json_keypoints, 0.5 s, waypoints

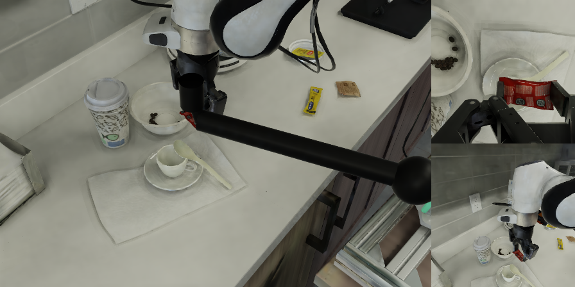R 412 282 138, 4 1 -100, -99 13 -3, 57. Camera -101 744 764, 50 -50 -71, -70 -71 0
{"arm": {"points": [407.4, 280.9, 258.2, 449.8, 277.2, 139.6, 373.7, 286.8, 136.9]}}

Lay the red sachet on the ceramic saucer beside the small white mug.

{"arm": {"points": [424.1, 355.1, 243.5, 442.4, 353.2, 123.5, 405.9, 356.3, 123.5]}}
